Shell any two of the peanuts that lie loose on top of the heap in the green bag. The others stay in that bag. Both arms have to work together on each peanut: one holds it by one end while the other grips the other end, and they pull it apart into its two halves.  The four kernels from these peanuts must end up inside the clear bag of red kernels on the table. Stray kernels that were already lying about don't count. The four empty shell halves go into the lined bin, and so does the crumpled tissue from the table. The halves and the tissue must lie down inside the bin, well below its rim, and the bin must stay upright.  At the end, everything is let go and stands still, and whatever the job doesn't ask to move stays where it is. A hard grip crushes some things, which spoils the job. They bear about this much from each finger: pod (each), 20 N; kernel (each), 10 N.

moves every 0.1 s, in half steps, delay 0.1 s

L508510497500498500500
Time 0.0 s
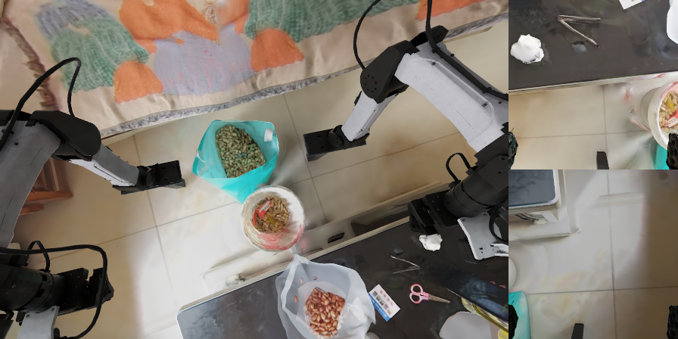C583 R413630198510589455403499477094 L597632236510590457403500477094

L519518493502496501500
L541542484502490501500
L565558473502484501500
L589584460502478501500
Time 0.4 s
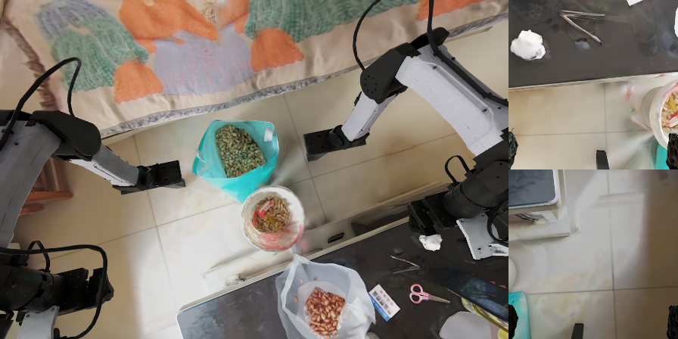C583 R413630198510589455403499477094 L600636236510591459403499474094

L606596448503474499500
L617600444501472498500
L623600440497470496500
L613588447496470494500
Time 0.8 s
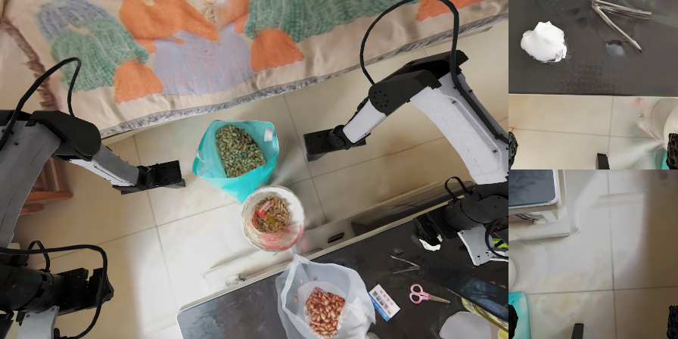C583 R413630198510589455403499477094 L614654231511594467407498462094

L604576452496472494500
L579550462496478494500
L563534474496482494500
L541514484495488496500
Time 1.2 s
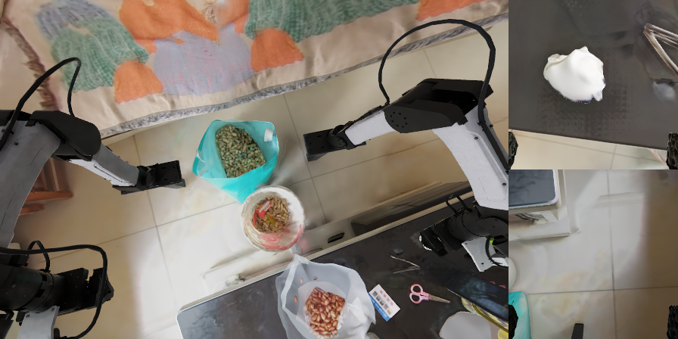C583 R413630198510589455403499477094 L627667225515594470412499452094

L528502491495490496500
L520498496497492496500
L516500499499494497500
L515500500499494497500
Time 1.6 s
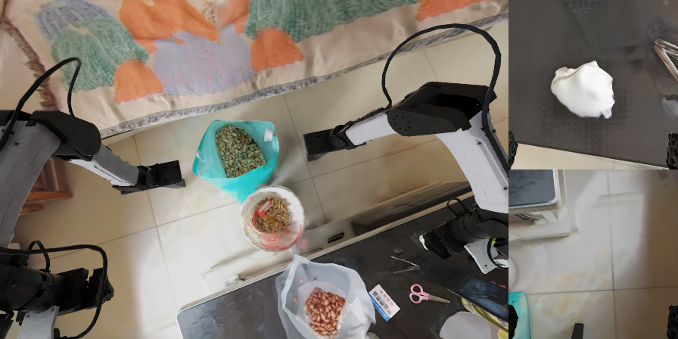C583 R413630198510589455403499477094 L629668223517593468413499450094

L513500500
L513500501
L508500502
L504500500
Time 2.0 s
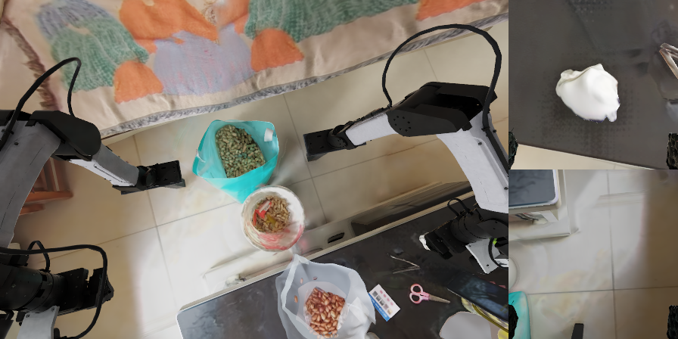C583 R413630198510589455403499477094 L631668223519593469414500448094

hold
hold
hold
L503510495
L506522492500498500500
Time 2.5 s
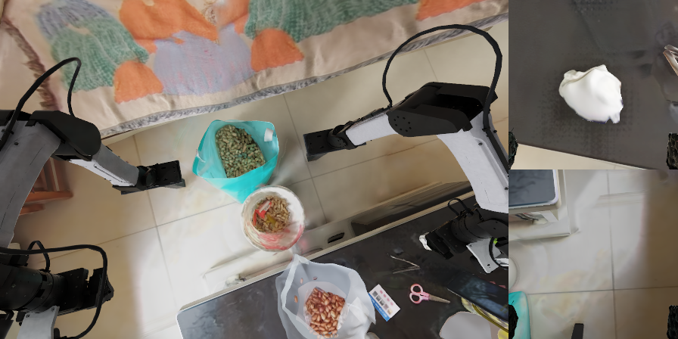C583 R413630198510589455403499477094 L631668223519593469415500448094

L511550485500494500500
L513576482502492501500
L512588479501492503500
L514582475500494500500
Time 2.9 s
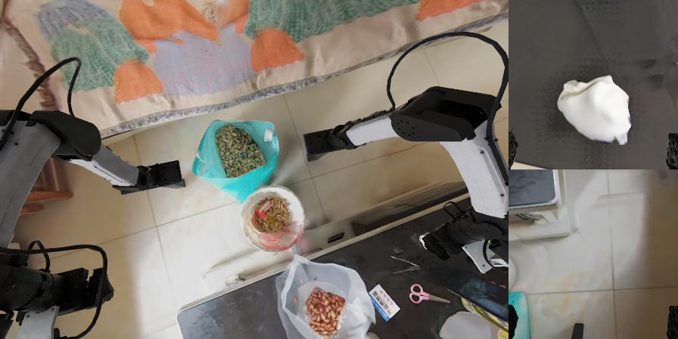C583 R413630198510589455403499477094 L633676221520593470416500445094

L510554478
L507532481
L501516487496500498495
L496510494498500499495
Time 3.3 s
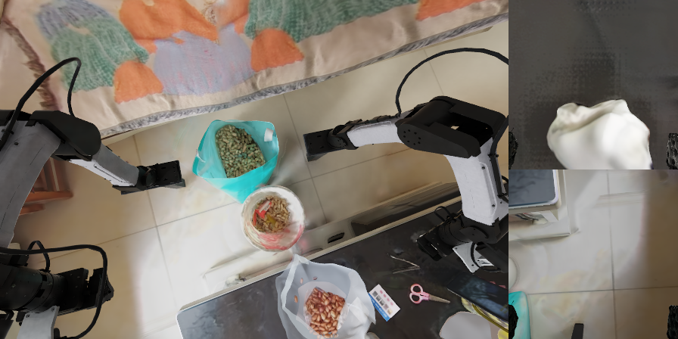C583 R413630198510589455403499477094 L636684219521593470418500443093

L492512498502502501494
L488512501502502501494
L488512503504502502494
L488512503504502502494
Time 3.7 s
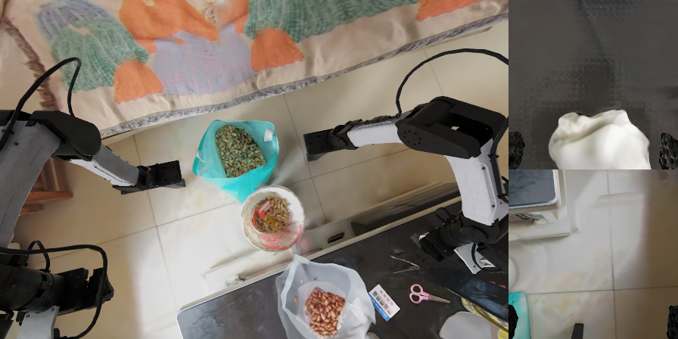C583 R413630198510589455403499477094 L637684218522592469418500442084

L490510502504502502494
L491508500501502503494
L493504501501502503494
L494504499502502501494
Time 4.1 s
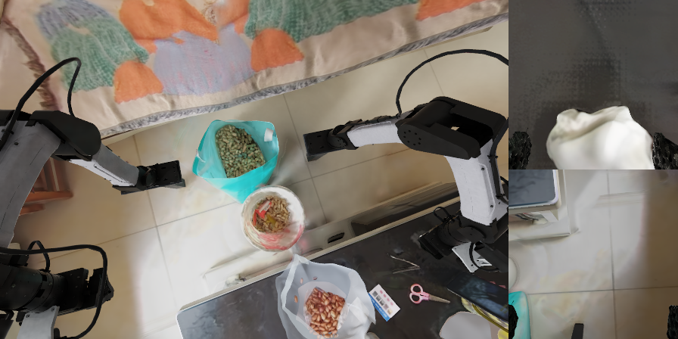C583 R413630198510589455403499477094 L636685219521593470418500442075

L495500497500502500494
L496500498500500500494
L500500500500500500494
L502500501500500500494
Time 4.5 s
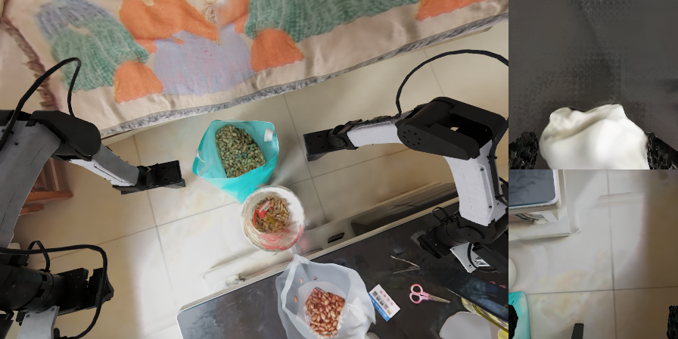C583 R413630198510589455403499477094 L635685218521593470418500443067

L502500501500500500494
L502500501500500500494
L502500501500500500494
L502500501500500500494
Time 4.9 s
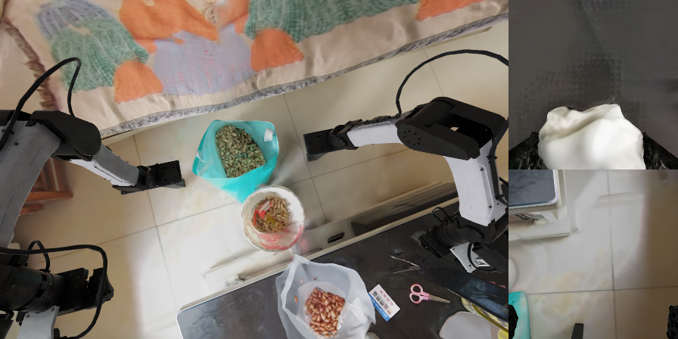C583 R413630198510589455403499477094 L635685218521593470418500443058

L502500501500500500494
L502500501500500500494
L500500500500500500495
L500500500500500500495
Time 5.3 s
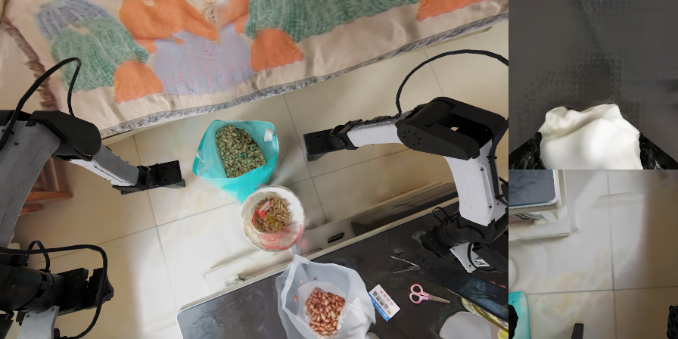C583 R413630198510589455403499477094 L635685218521593470418500443055

L500500500500500500507
hold
hold
hold
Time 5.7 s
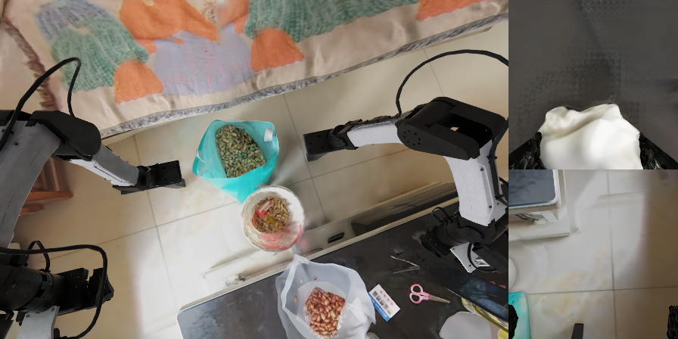C583 R413630198510589455403499477094 L635685218521593470418500443055

L499492502
L498484504
L490466507
L482448511502504501500
L454430518504512502500
L429414524504522500500
L391412531504536500500
L365422539509546500500
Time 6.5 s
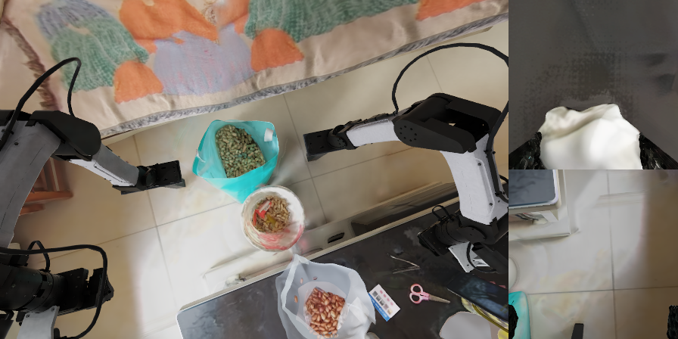C583 R413630198510589455403499477094 L629680220518594472415500447055

L335454551514558502500
L314486563522564504500
L306500571526568506500
L309500570526568506500
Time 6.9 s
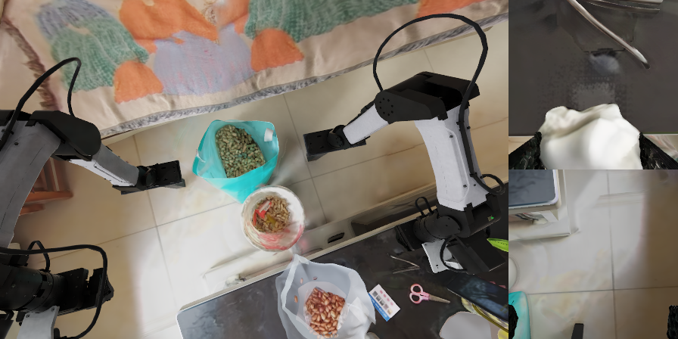C583 R413630198510589455403499477094 L605673224511595471404503473055

L316500569524566505500
L322504569522564504500
L329520568522560501500
L338532563520554500500
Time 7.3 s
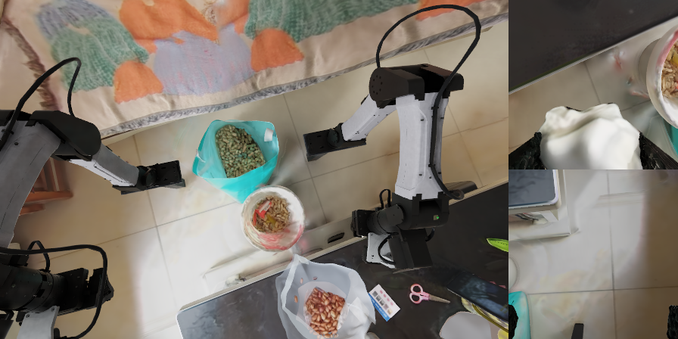C583 R413630198510589455403499477094 L573675230499598479401502512055

L345550553516546499500
L354564542512540497500
L366578528510534498500
L374584510504530497500
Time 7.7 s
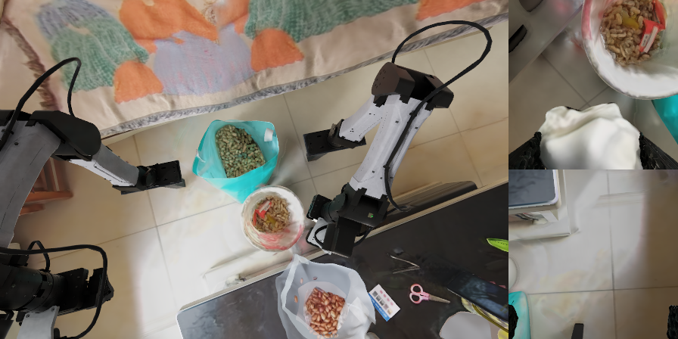C583 R413630198510589455403499477094 L546684239495599490410500543055

L393570497498522499500
L407556492495518502500
L435536492495510502500
L455522492495506502500
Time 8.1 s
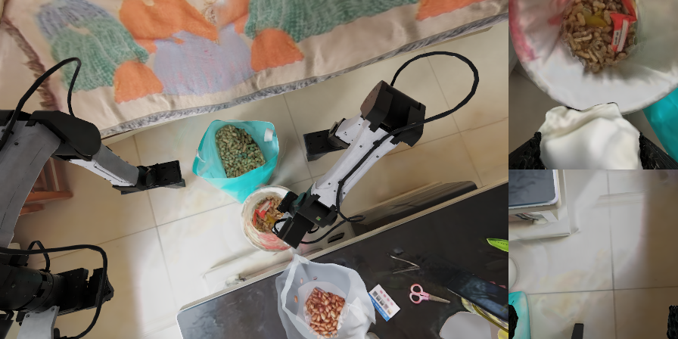C583 R413630198510589455403499477094 L529697241495600495418499557055

L476506491495502502500
L486496491
L494492493
L495492496
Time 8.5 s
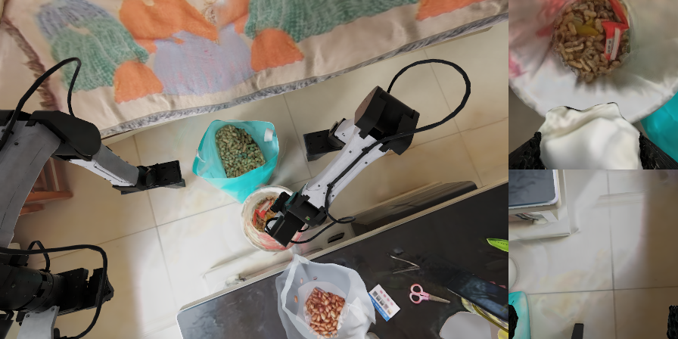C583 R413630198510589455403499477094 L525700240494600494419499559055

L497492496
L496492498
L496492498
L496492498
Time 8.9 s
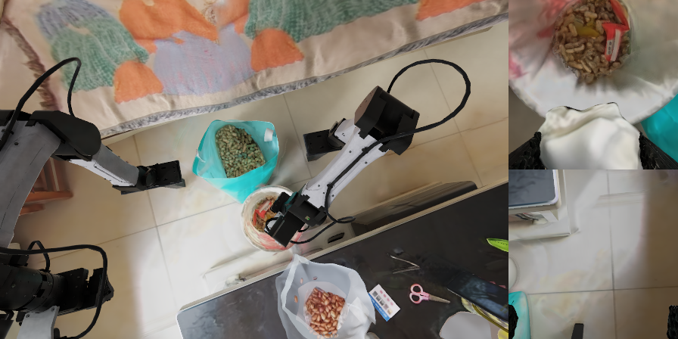C583 R413630198510589455403499477094 L525700240494600493419499559055

L499492497
L499494497
L499496497
L499496497
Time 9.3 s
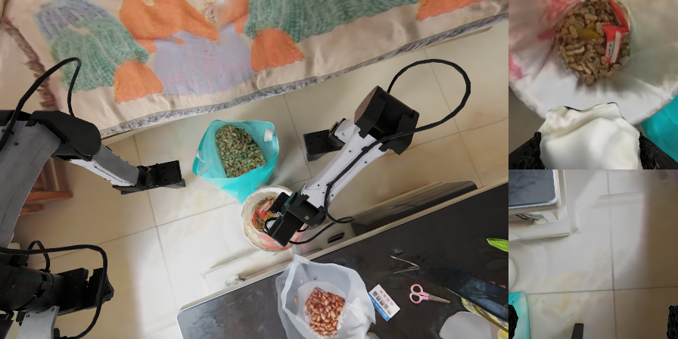C583 R413630198510589455403499477094 L524699239494600492419500559055

L498496499
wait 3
L500516500504500497500
L498532499506500496500
L494576495513500491500
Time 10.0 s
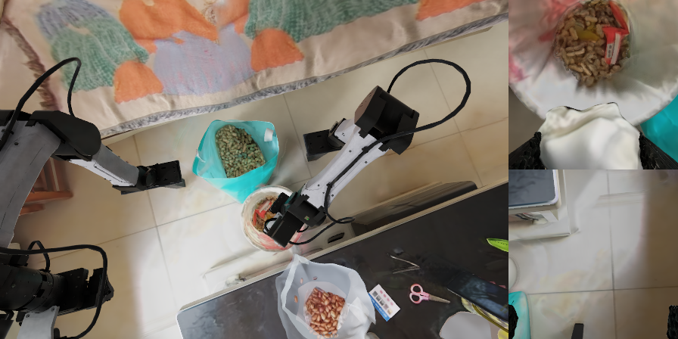C583 R413630198510589455403499477094 L524699239494600492419500559055

L491614491520500485500
L488650488524502482500
L485664484521502483500
L488670488515502487500
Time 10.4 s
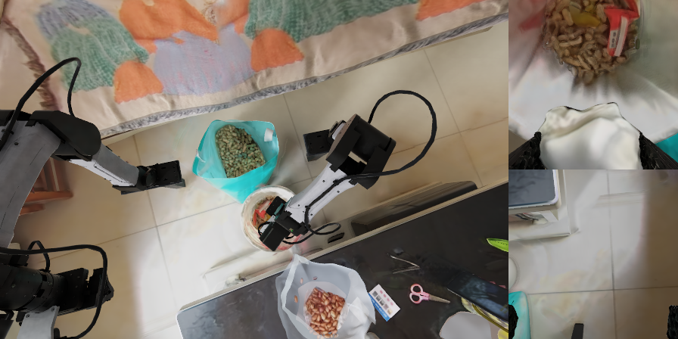C583 R413630198510589455403499477094 L524717239503600505419500559055

L493672492511502492500
L498668499
L500662500
L499638497
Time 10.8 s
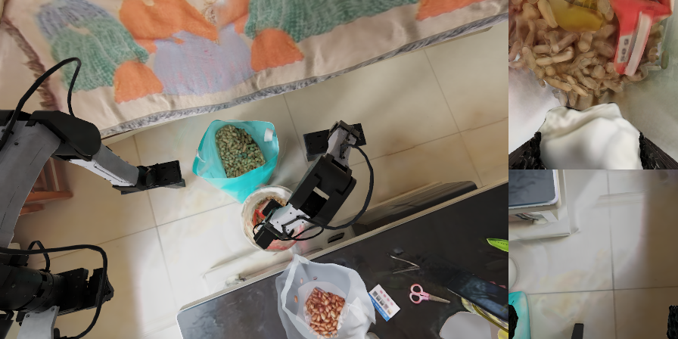C583 R413630198510589455403499477094 L524744239510599513419500559055

L498618495494500504500
L494582493494500504500
L498558495
L502534501499500502517
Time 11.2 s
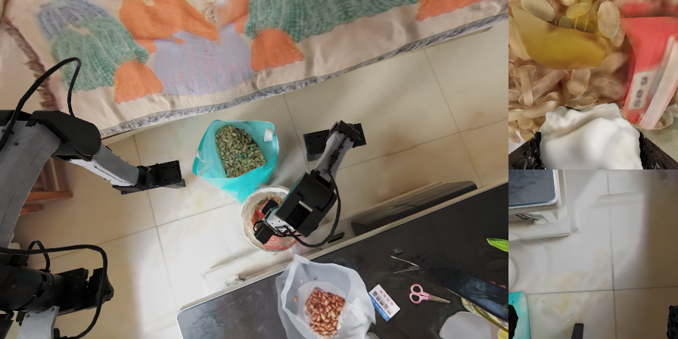C583 R413630198510589455403499477094 L523761238508599511419500559055

L506524507500500500517
L511518514503500499510
L514518518
L515518520506502496500
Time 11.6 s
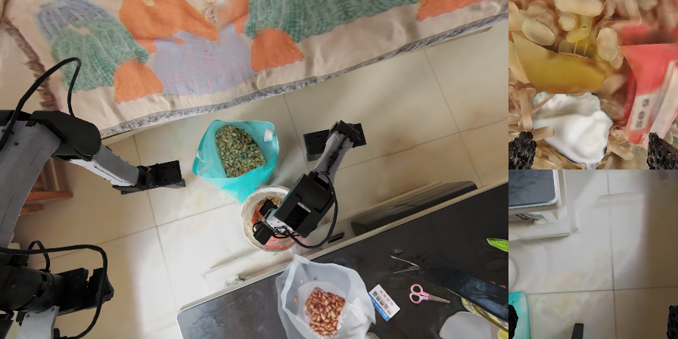C583 R413630198510589455403499477094 L521762236506599508419500559071

L517518521506502496500
L517516521506502496500
L512510517
L510504511
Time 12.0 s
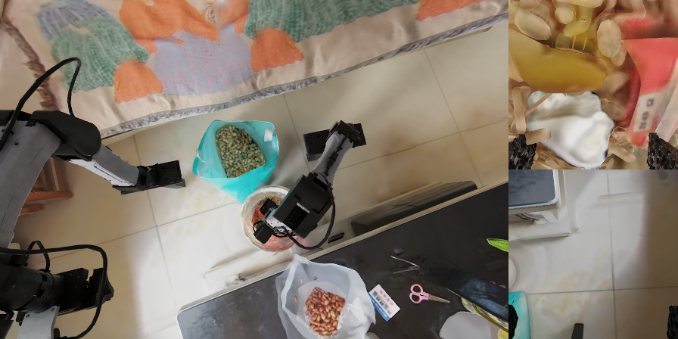C583 R413630198510589455403499477094 L522764238507599510419500559071

L507502508
L506502505
L503502504
hold
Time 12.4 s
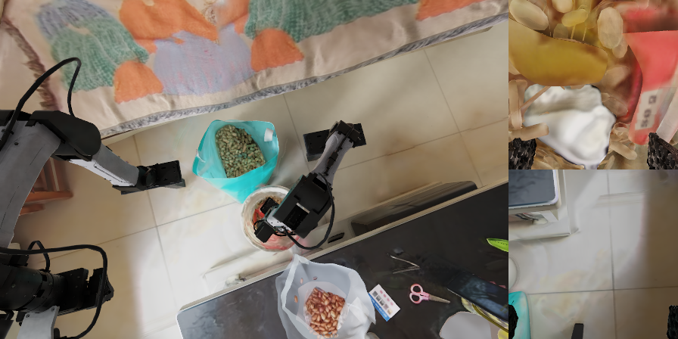C583 R413630198510589455403499477094 L523764239508599510419500559071

hold
hold
hold
L500488500
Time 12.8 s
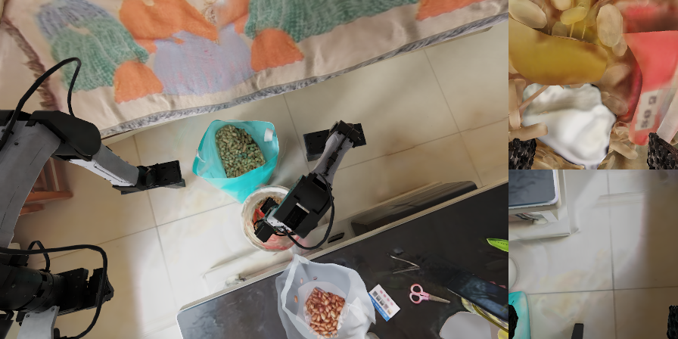C583 R413630198510589455403499477094 L523764239508599511420500560071

L500476500
L497442496
L492406489
L484352482
L482316476
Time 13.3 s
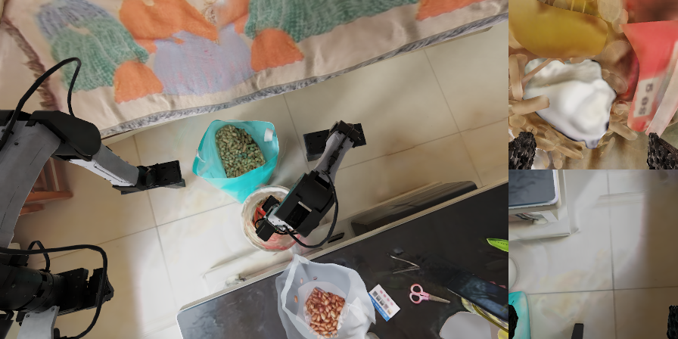C583 R413630198510589455403499477094 L524759240509599512420500560071

L484296492499502502500
L492294516502504501500
L493306554501514503495
L486316582498524504495
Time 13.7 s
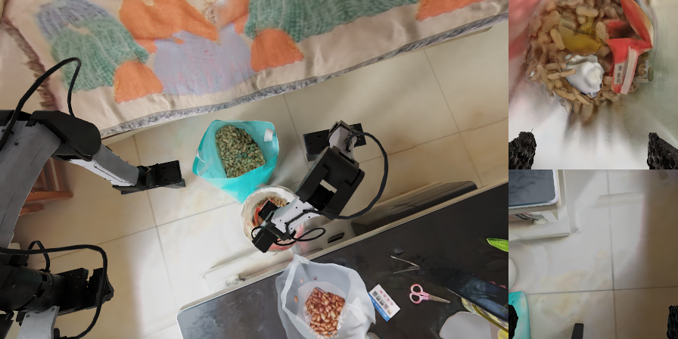C583 R413630198510589455403499477094 L520730235504600504420500561070

L472344617495538511494
L459370635491548515494
L449406657487558523494
L438430665487564527494
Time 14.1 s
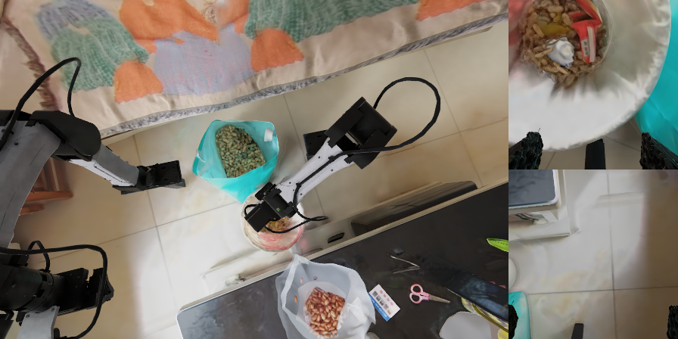C583 R413630198510589455403499477094 L514708251498600497435501576061

L429466661487564532494
L415488648488562536494
L413524625490552535494
L410546608492542536494
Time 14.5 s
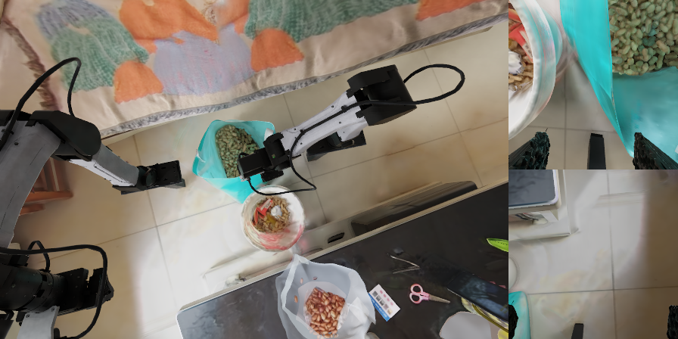C583 R413630198510589455403499477094 L507706279490599496469501595053

L416572580495526535494
L424592564497514530494
L430588540498502528494
L428572526498496528494
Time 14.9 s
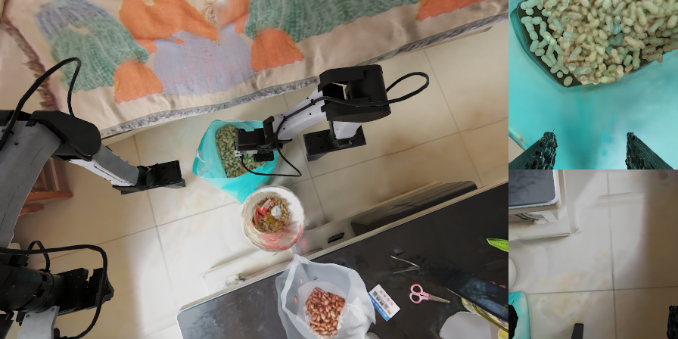C583 R413630198510589455403499477094 L503722294485599498489500599044

L431542512497492530494
L438524506496490527494
L448502502498492523494
L456492499498492519494
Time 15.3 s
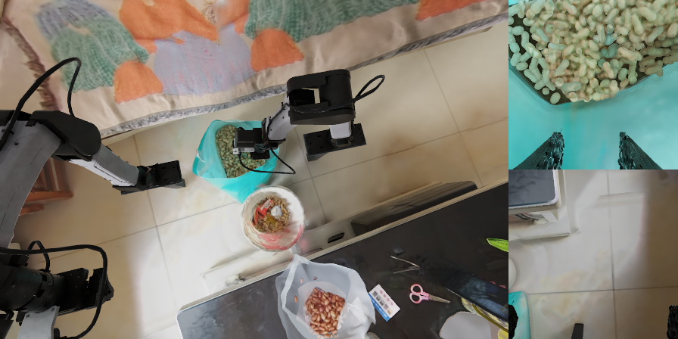C583 R413630198510589455403499477094 L499732297480598498489500599035

L463486498500494515500
L470488497499494513500
L474488499499494511500
L476488500499494511500
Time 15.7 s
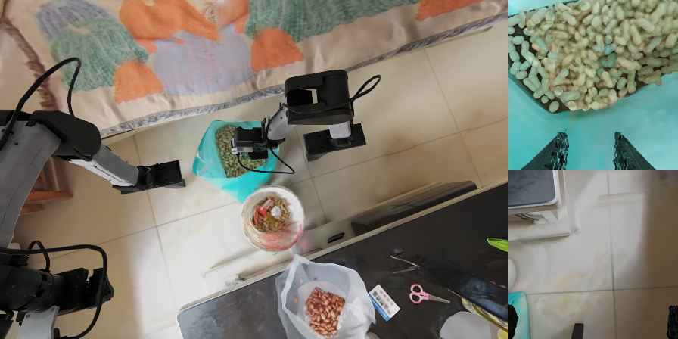C583 R413630198510589455403499477094 L497733297477597497488500599031

L478488499500496509500
L483490499498496508500
L487492499499498506500
L489492499
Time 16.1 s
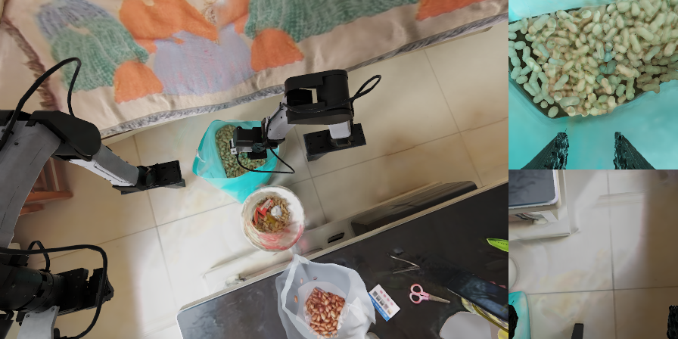C583 R413630198510589455403499477094 L495732297474597496486500599031

L494494499
L496494500
L496494500
L496494500
L496494500
L496496500
L497496501
